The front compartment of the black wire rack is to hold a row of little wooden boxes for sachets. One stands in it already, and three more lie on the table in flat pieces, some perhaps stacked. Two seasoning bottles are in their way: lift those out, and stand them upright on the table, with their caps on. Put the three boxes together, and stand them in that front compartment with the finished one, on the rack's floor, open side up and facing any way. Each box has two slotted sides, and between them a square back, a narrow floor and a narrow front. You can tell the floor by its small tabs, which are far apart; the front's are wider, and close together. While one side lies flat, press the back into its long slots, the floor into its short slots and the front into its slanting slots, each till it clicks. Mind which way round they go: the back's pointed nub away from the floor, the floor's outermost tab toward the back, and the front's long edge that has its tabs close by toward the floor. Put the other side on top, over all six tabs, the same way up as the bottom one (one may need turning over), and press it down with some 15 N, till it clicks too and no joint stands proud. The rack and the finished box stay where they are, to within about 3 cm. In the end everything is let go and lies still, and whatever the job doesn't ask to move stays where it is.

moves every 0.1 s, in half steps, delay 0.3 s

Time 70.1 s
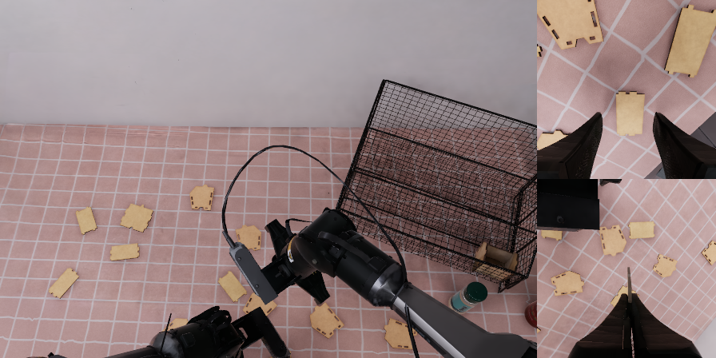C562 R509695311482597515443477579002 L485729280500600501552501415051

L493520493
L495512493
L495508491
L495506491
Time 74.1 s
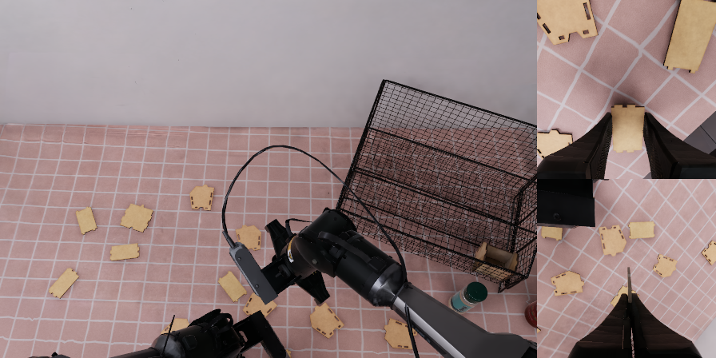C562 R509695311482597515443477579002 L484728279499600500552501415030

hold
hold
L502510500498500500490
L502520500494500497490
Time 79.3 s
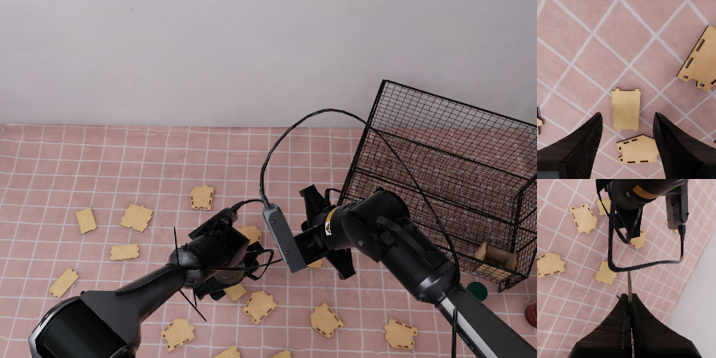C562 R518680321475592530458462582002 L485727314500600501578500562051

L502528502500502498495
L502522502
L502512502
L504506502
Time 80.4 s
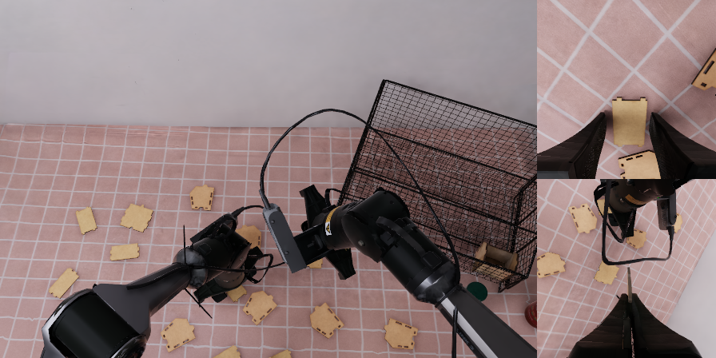C562 R518680321475592530458462582002 L484733314499600499579502562043

L500504498
L500504498
L500504498
hold
L500504498498500500479
L500504498498500500480
L497504496498500502489
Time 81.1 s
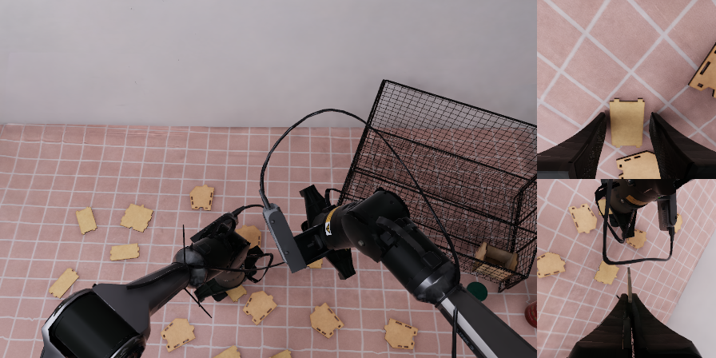C562 R518680321475592530458462582002 L485733315499600500579501561043

L497502496498500502491
L497504496498500502491
L497504496498500502491
L498504496
L498502496
L497502496
L497502496
L497490496
L497478496
L495470495
L495462495
L498462498
L502466500
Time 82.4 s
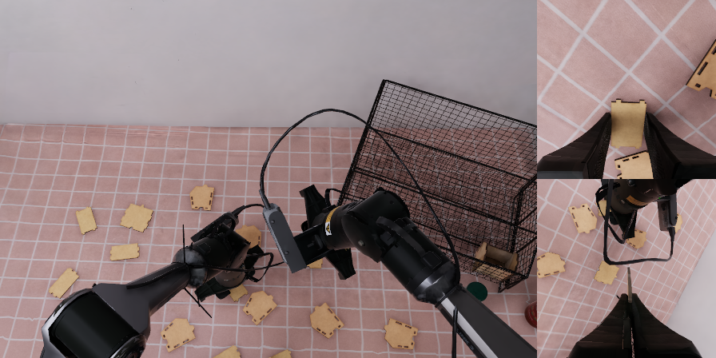C562 R518680321475592530458462582002 L485733315500600500579500562032

L504472502
L504474502
L504474502
L504474502
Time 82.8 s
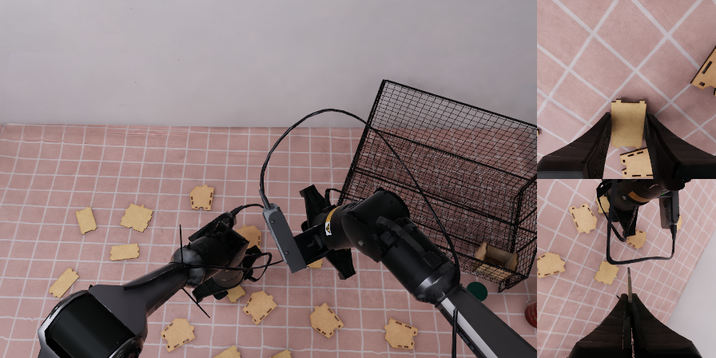C562 R518680321475592530458462582002 L484731314499600498579502562032

L504480502
L502488502
L502494502
L500498500
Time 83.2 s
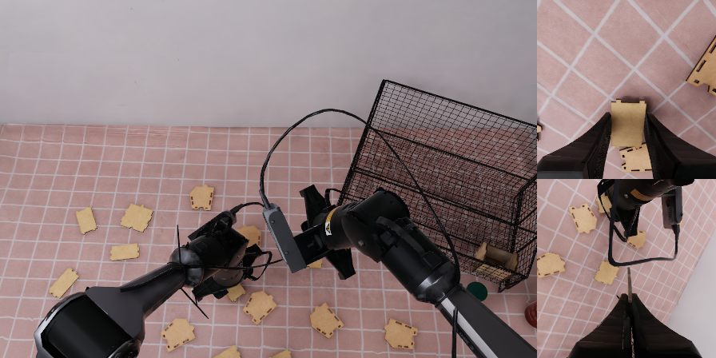C562 R518680321475592530458462582002 L484729314500600499579501562032

hold
hold
hold
hold
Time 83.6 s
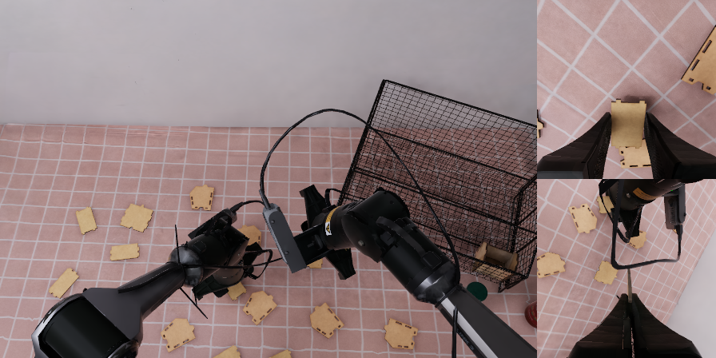C562 R518680321475592530458462582002 L484728314500600499579501562032

R489520489495496495499 L478500513500492502490
R477540477489490491499 L458498527500484500490
R459578455478482481499 L419494553502470500490
R445614435469474474499 L391492569502460498490
R443634423464472465499 L396492564502462498490
R446640417462470461499 L413494552502468498490
R453634422466474464499 L452496528502482498490
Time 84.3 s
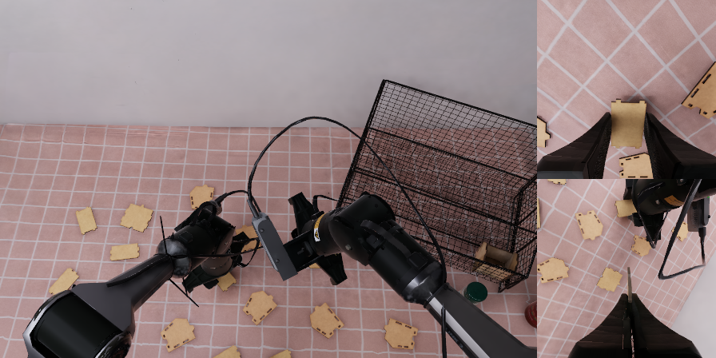C562 R512687316478595522449469580002 L474727322500600500569500572032

R456624430474476467499 L480498514502492500490
R473592454483484478499 L495498505
R489566474490492487499
R499538490495498493499
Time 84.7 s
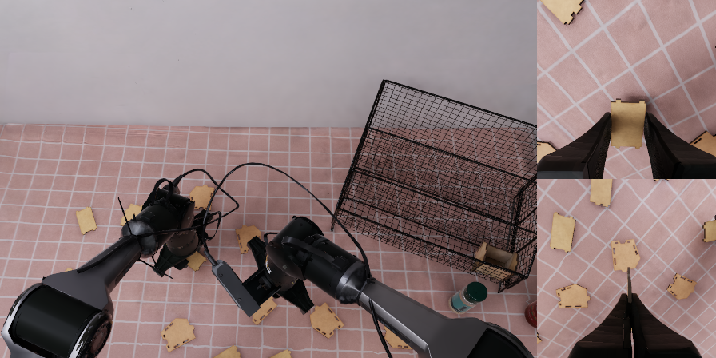C562 R503706305491599504435491575002 L463726328500600501559499581032

R504522497
R507518495499500494499
R509518495497500494499
R511518495497500494499
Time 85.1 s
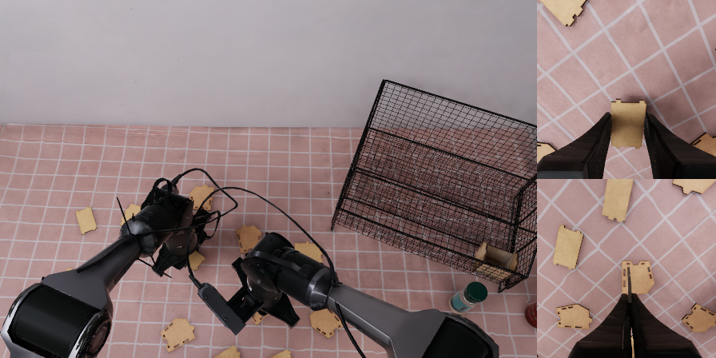C562 R500715301496600499430498572002 L463726328500600501559499581032

R511516495497500494499
R509514495497500494499
R506508497
R504504498
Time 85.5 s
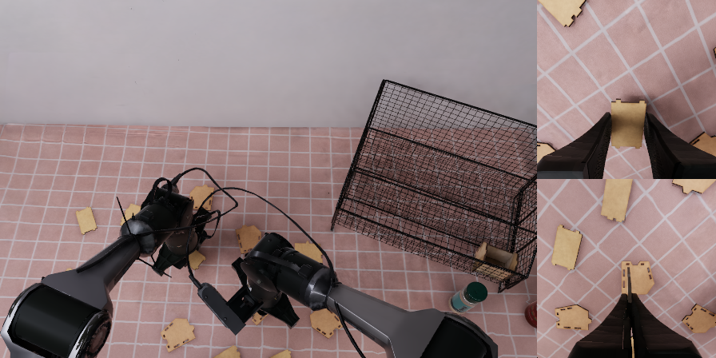C562 R500716301497600498430499572002 L463726328500600501559499581032

hold
hold
hold
R502500500
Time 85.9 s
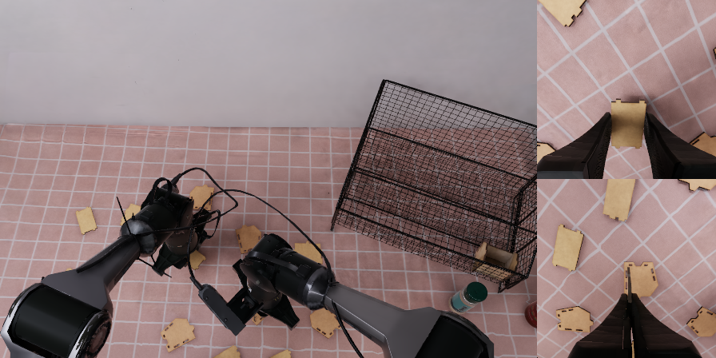C562 R500717301498600498431500572002 L463726328500600501559499581032

R504500500
R506506501500502500499
R506510501
R504518500
R500520504
R497520506
R497520508
R497514508
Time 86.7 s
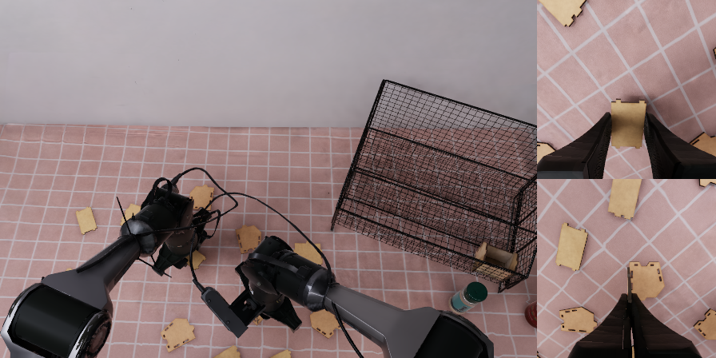C562 R502718300500600497431502572002 L463726328500600501559499581032

R497510506
R497506506
R497502506
R497502506
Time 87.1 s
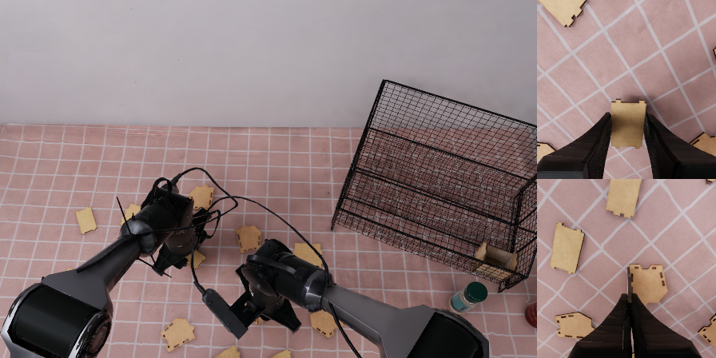C562 R502721300500600497431502572002 L463726328500600501559499581032

R497502506
R497502506
R497502506
hold
hold
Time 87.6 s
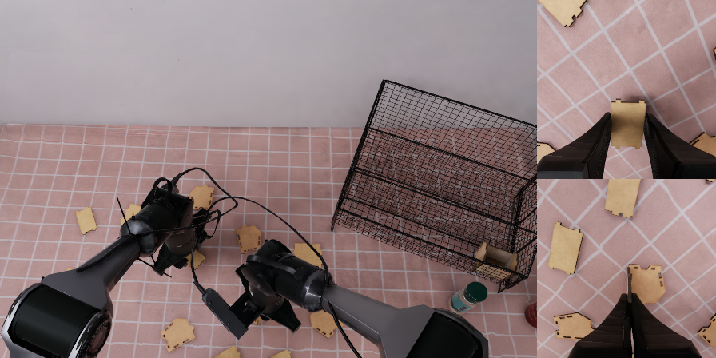C562 R501722300499600497431502572002 L463726328500600501559499581032

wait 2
R500506502500502500499
R502514502500506500499
R506532499498506496499
R511550495495508493499
R519574490492504487499
R528598485490504483499
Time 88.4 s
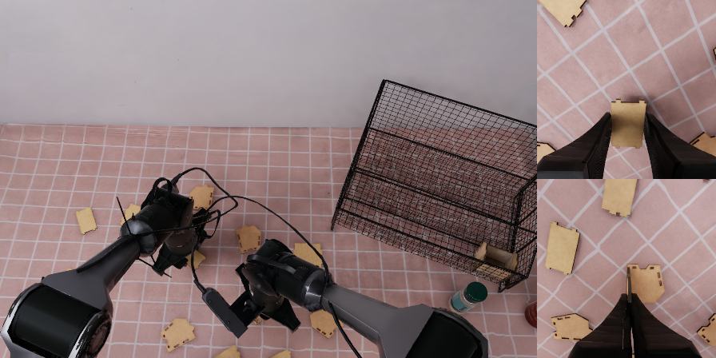C562 R501722301499600498432501573002 L463726328500600501559499581032

R532604482488502482499
R532602482488500484499
R534602482486498484499
R500500500500500500499
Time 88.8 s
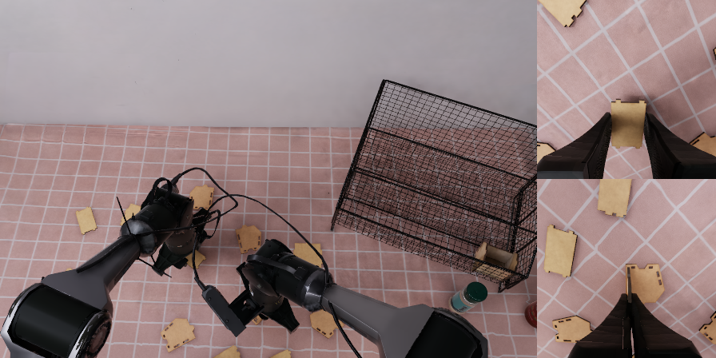C562 R501722301499600498434501576002 L463726328500600501559499581032

R500500500500500500499
R500508500
R500508500
R498500498498496496499
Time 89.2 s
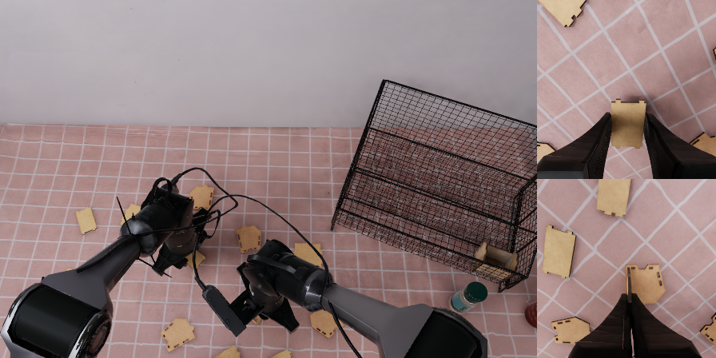C562 R501723301498600498435501576002 L463726328500600501559499581032

R498494496498492498499
R498488496500490498499
R497484496500488498499
R497486496500490498499
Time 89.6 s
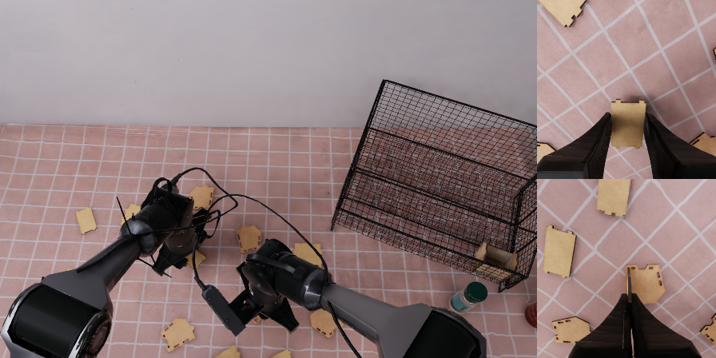C562 R501722301499600497434501575002 L463726328500600501559499581032

R497488496500492498499
R499490494
R499490494
R499492494
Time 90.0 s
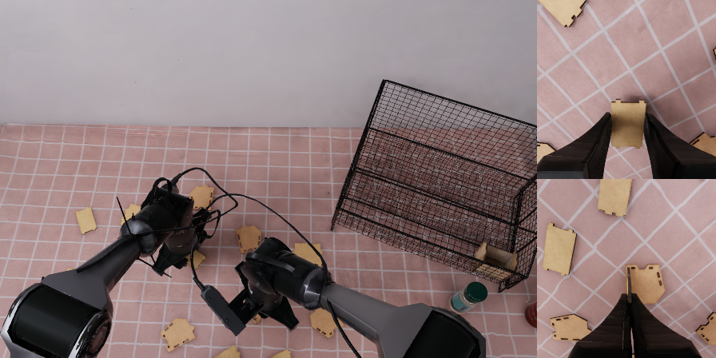C562 R501722301499600497432501574002 L463726328500600501559499581032

R499490494
R498492496
R498494498
R498496498
R498496500
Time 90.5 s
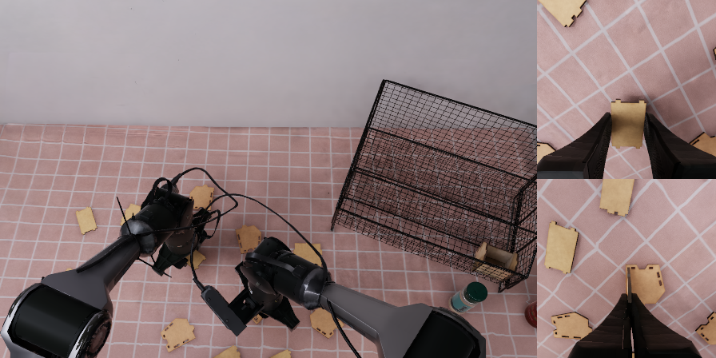C562 R501721301500600497431502573002 L463726328500600501559499581032

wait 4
R500504500
R498508502
R498512502
R498514502
R498514502
R500514500
R498514502500500500514
R498514502500500500510
R500514500500500500506
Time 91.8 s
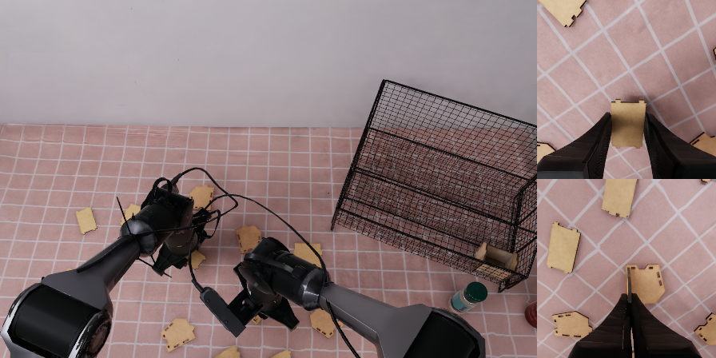C562 R501721301500600497431502572002 L463726328500600502559499581032

R500514500
R500512500
R502508498
R502492498
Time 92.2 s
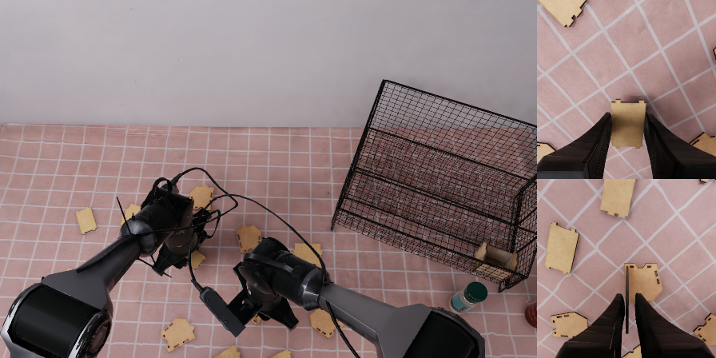C562 R500721301499600498431501572012 L463726328500600502559499581032

R502476500
R504452500 L518486488498498486490
R504428502500502500500 L535470476495498473490
R506410503522494505508 L564444455490498452490
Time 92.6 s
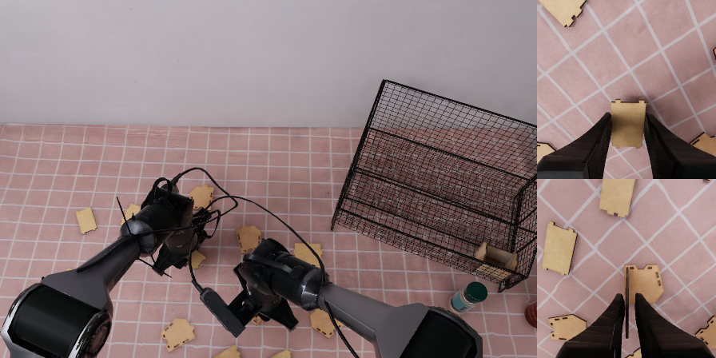C562 R501722301500600497431502572012 L463726328500600502559499581032

R508400501543486509508 L582428439485498438490
R508400499566474518505 L597414427483500425490
R504402498579464528500 L606408422484504419490
R500396500586456541500 L608406422486504418490
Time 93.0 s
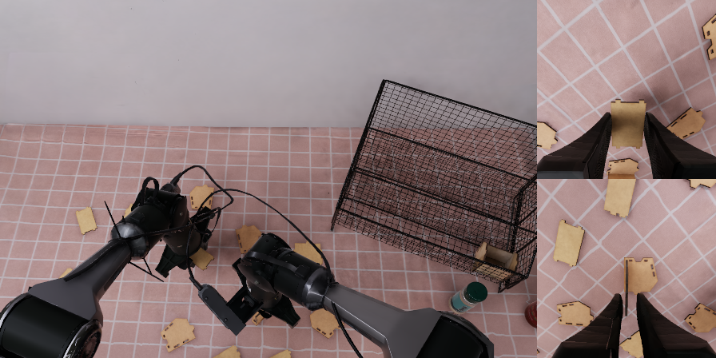C562 R502711301499600506427496569019 L471718324520598500556489582032

R496386502587448549500 L604406426488506418490
R492396499573454547500 L588418440492504431490
R491410495555460541500 L570430454495502441490
R491442495531476528500 L542456473496500463490
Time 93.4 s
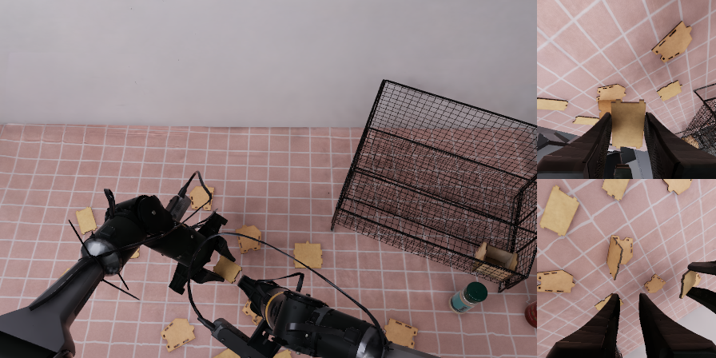C562 R503697300477586545418458538019 L488703312560580492549472583032

R495466495514490516500 L522478485496500481490
R496480500505498511500 L509490493497500492490
R500484500501502506500 L505496495
R500486500501502506500 L505496495
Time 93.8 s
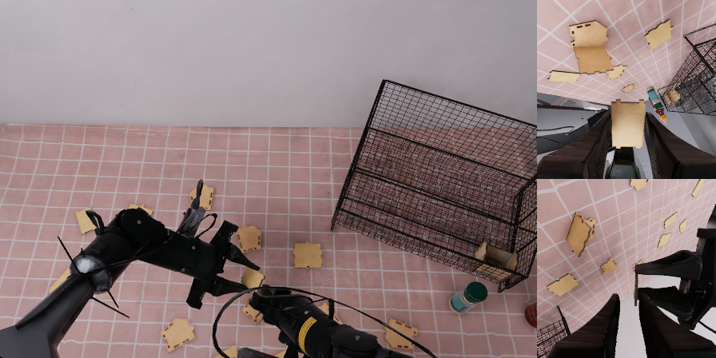C562 R502688299455569557421440510019 L496695307576564491541462583032

R500486500501502506500 L505496495
R500488500 L503498494
R500492500
hold
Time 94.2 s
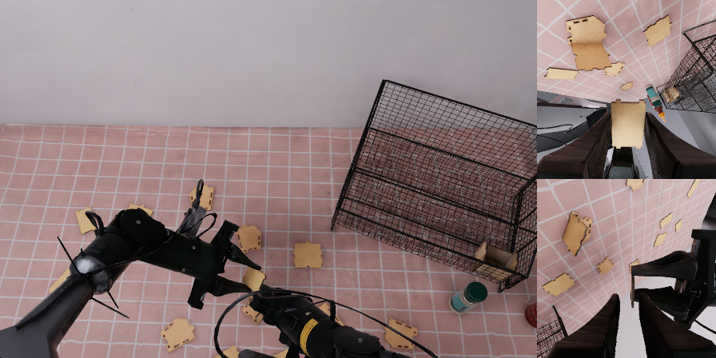C562 R502687299454567558422438510019 L496695307577563491541462583032

hold
hold
hold
R495506505
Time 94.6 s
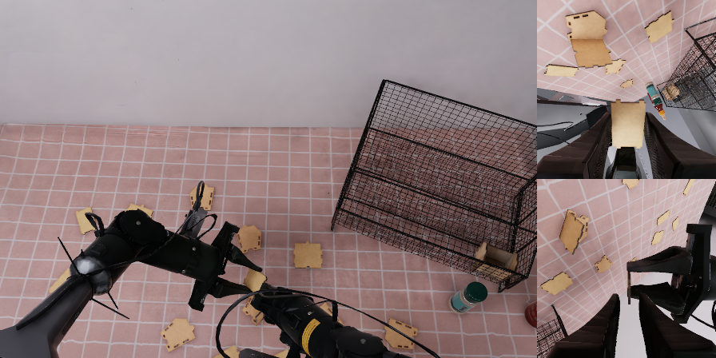C562 R502686299454567558423437510019 L497694306578562490541462583032

R491512511
R483526524
R476540533
R480540534
R484532528
R492518519
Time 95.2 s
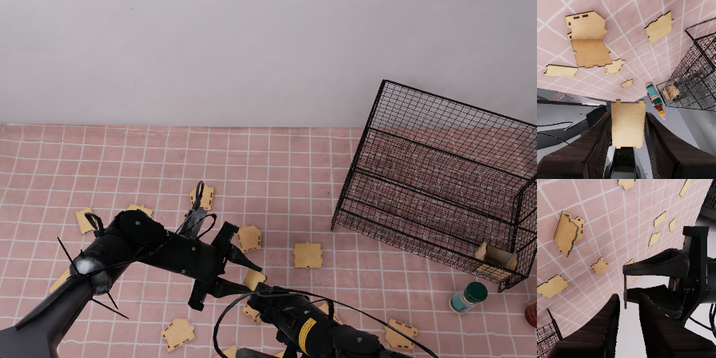C562 R500688301452566558424436509019 L497694307578562490541462583032

R496510514
R499506510
R499506510
R499506510
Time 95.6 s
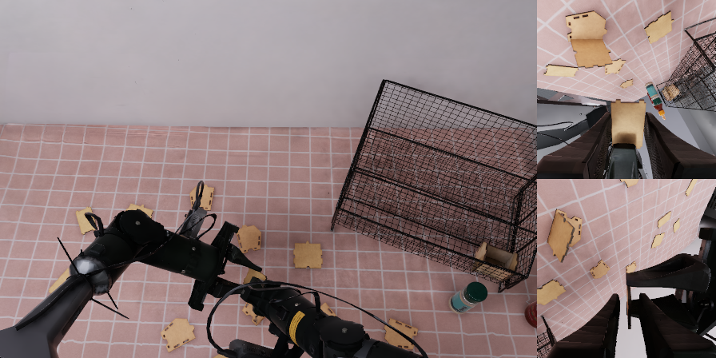C562 R498691304452566558423436509019 L497694307578562490541462583032

R499506510
R499504508498502498481
R500500504500502500481
R500500502500500500493
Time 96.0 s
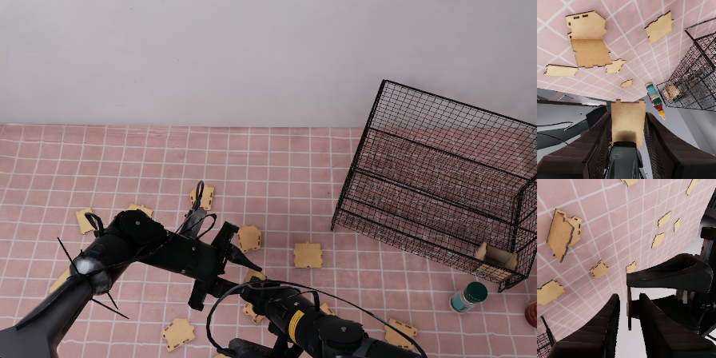C562 R498692304453566558423437510019 L497694307578562490541462583032

hold
hold
hold
hold
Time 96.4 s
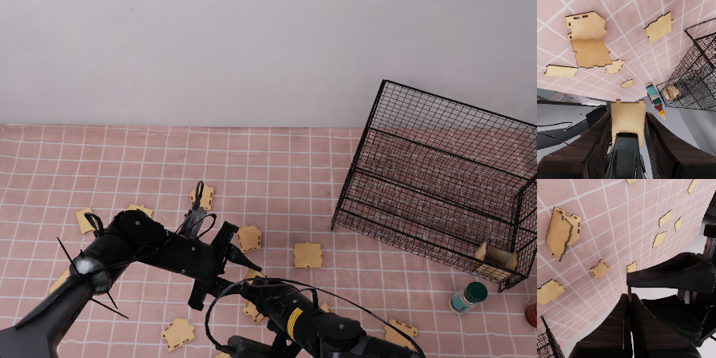C562 R497692305453567558423437510002 L496694307578562490541462583032

hold
hold
hold
L500500500500500500520
L500500500500500500520
L500500500500500500513
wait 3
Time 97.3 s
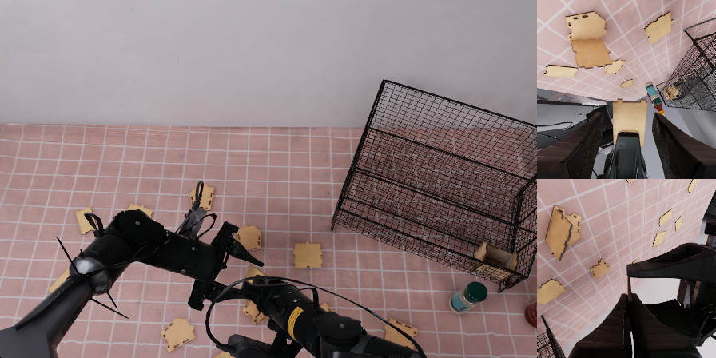C562 R498692305453566558423437510002 L496694307578562490541462583050

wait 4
R496504498487518505499 L486490502
R492510499474536511499 L473480505
R490516501456564517499 L450456514506494501500
R488522499445582522499 L433438524514490502500
R489526495439598523499 L420414543526478499500
R491530493435606524499 L417400554536472498500
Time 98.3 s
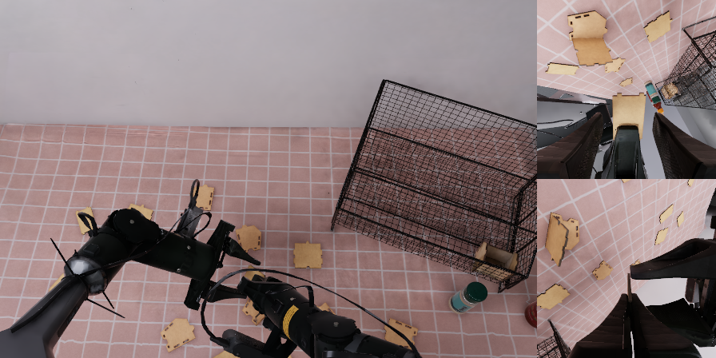C562 R496693306458570558429435528002 L493692307578561491540462584050

R493528491437608521499 L416394560540468499500
R493528489439606519499 L418394561542468501500
R493526489440608515499 L431412552534474502500
R491526489440610513499 L443428541528478503500
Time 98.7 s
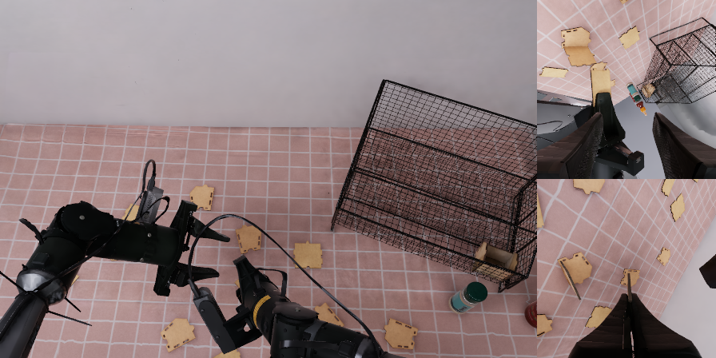C562 R493697305478584549468446578002 L480676315579559513527447580050

R493526491440610513499 L465458526516486504500
R495526489442608513499 L480480514508494503500
R497532490446598514499 L491494509
R499536490452588514499 L491498507
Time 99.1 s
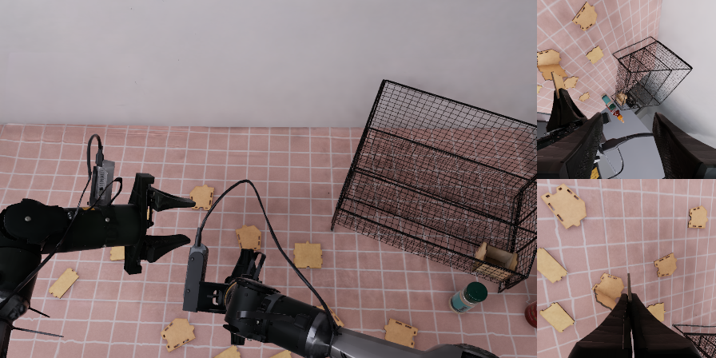C562 R489701303493596528525475594002 L471664322577556532517434573050

R509554489466558502499 L493498507
R519566490477532491499 L493498507
R523566491488512486499 L495500505
R527562491492506487499 L495502505
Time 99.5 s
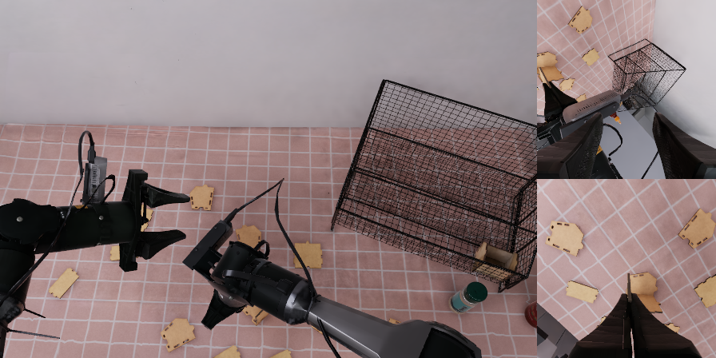C562 R488706302494600507565499576002 L471663322576555533516434573050

R519540496495504491499 L498502504
R512520501497504496499
R508506503
R508502503
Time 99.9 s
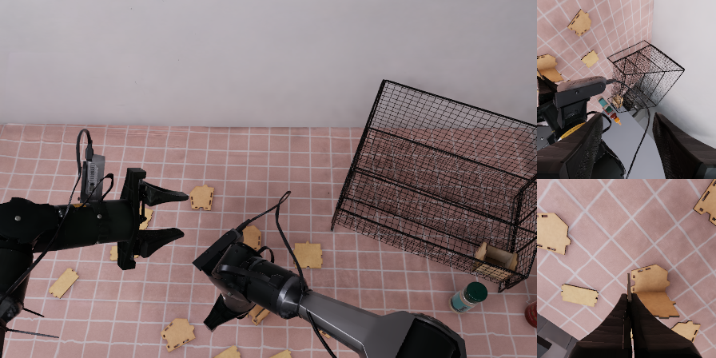C562 R491716300500600500571500571002 L470662322576556534517433572050

R508502501
R506502501
R506502501
R506502501
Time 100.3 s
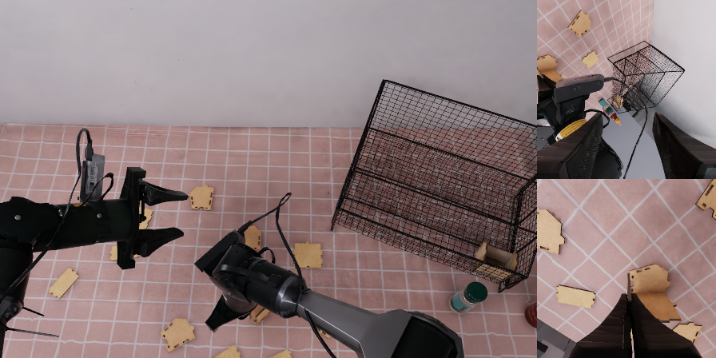C562 R491717301500600499571500570002 L470663322576556534517434573050

R504502498
R504502498
hold
hold
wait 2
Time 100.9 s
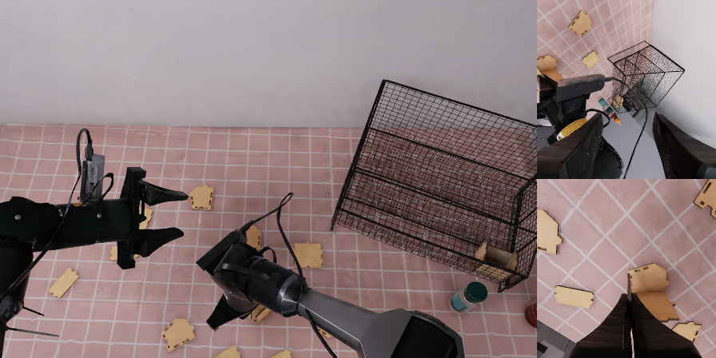C562 R492717301501600499572500570002 L470663323576556534517434573050

R502500498
R506500499
R508504499500502500499
R510508499
R504510502
R500512504
R495510505
R495510505
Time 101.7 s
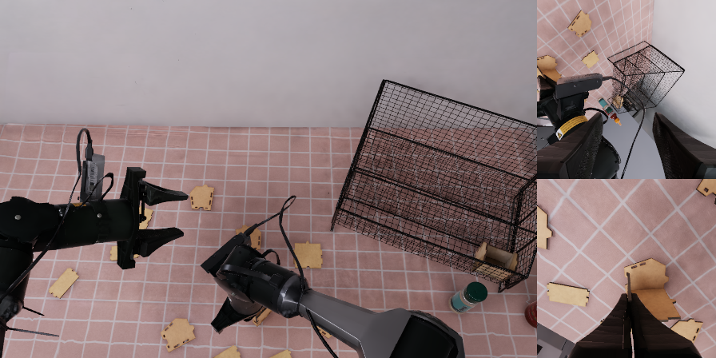C562 R494720300503600497572500569002 L470663323576556534517434573050

R495508505
R496506503
R496506503
R498506504
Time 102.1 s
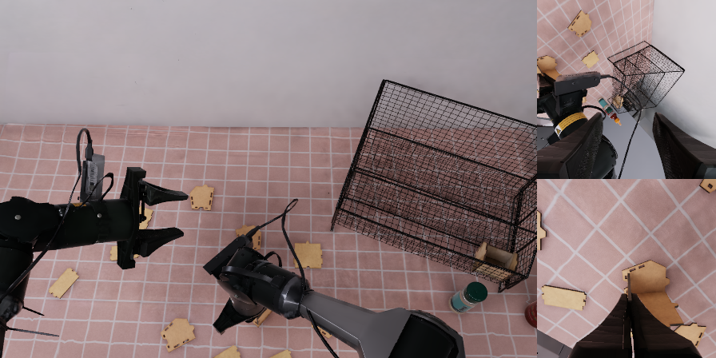C562 R494722300502600498573500569002 L470663323576556534517434573050

R497504506
R497504506
R497502506
R497502506
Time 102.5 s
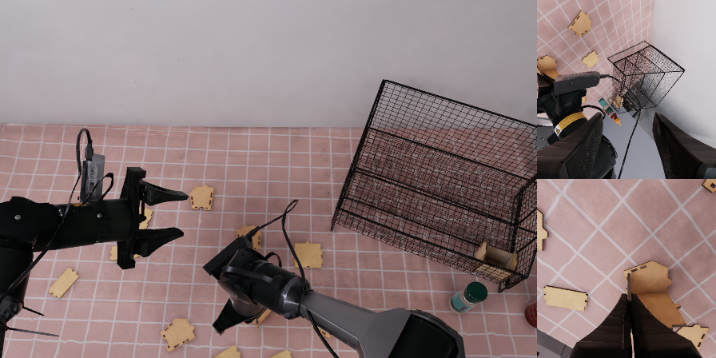C562 R494722300501600497573501569002 L470663323576556534517434573050

R497502506
R497502506
R498502504
R498502504
R498502504
R498502504
hold
R506510501500496496499
R512516497497492494499
R529540489492488485499
R549564482487488476499
R566588474482490468499
